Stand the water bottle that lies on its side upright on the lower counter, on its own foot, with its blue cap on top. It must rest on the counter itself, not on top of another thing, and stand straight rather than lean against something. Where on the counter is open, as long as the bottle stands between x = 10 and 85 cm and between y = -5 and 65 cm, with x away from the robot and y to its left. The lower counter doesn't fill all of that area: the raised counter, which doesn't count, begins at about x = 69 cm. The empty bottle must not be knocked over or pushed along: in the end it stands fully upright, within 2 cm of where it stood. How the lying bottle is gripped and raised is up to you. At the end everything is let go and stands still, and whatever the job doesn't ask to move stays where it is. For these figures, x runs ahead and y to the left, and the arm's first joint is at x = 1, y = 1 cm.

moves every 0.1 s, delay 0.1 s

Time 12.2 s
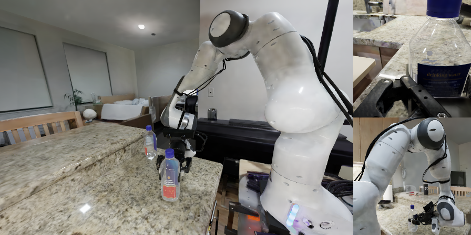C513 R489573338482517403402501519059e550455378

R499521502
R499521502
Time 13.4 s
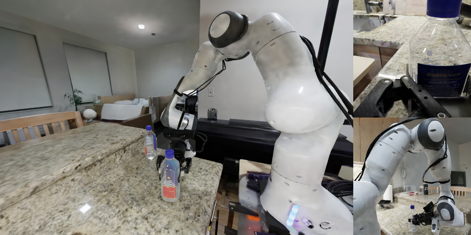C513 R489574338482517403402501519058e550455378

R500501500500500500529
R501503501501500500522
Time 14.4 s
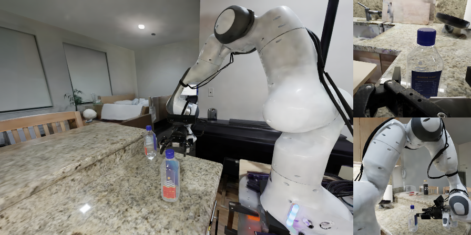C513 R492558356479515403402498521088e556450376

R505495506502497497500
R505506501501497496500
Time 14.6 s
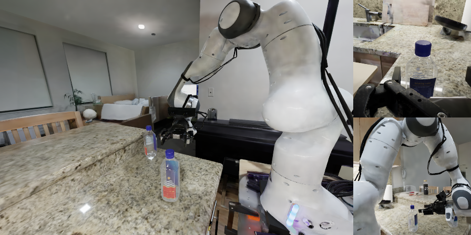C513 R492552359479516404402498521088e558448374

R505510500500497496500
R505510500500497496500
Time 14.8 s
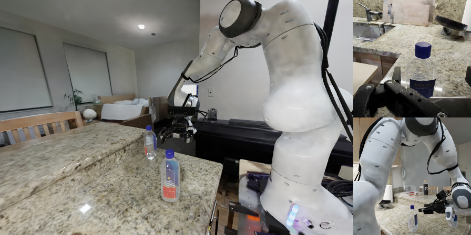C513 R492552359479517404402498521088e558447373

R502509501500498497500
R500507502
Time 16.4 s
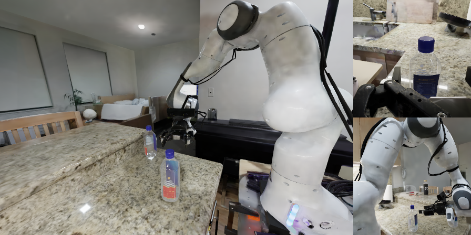C513 R493554359482517403402501518088e558449375

hold
hold
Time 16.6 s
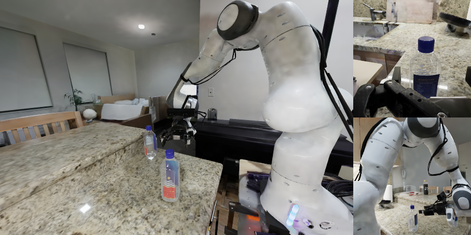C513 R493554359482517403402501518088e558449375

hold
hold
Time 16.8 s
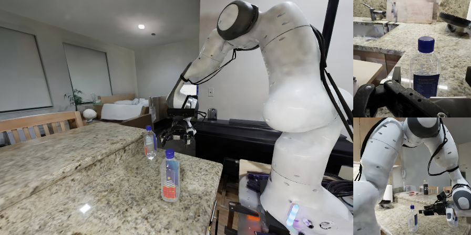C513 R493554359482517403402501518088e558449375

done
